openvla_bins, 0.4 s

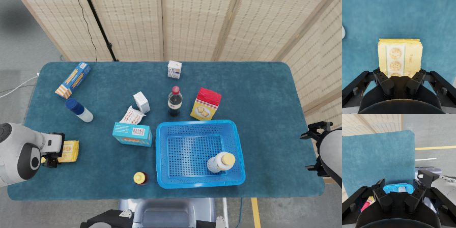R 419 118 552, -2 37 93, -9 93 -37, 84. L -500 176 818, -2 37 93, 6 93 -36, 82. Camera 848, 2 -36 -93

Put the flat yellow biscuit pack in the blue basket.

128 128 128 128 128 128 255 128 127 127 128 127 129 113
